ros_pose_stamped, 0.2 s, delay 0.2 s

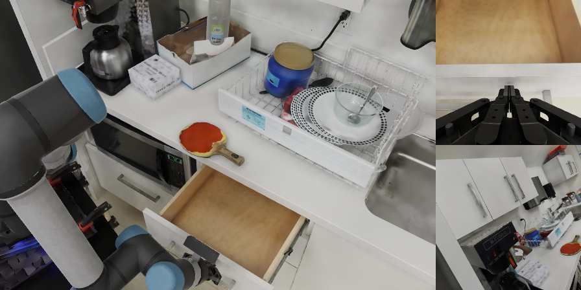R 342 -450 -60, 57 15 -81, 26 -97 1, 1. Camera 43 -837 1016, 43 50 -75, 76 -65 0
pose: {position: {x: 0.3423, y: -0.4500, z: -0.0604}, orientation: {x: -0.942, y: -0.124, z: -0.310, w: 0.038}}
gripper: {position: 0.0011}

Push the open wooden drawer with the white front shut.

pose: {position: {x: 0.3799, y: -0.4387, z: -0.0644}, orientation: {x: -0.929, y: -0.124, z: -0.346, w: 0.045}}
gripper: {position: 0.0004}
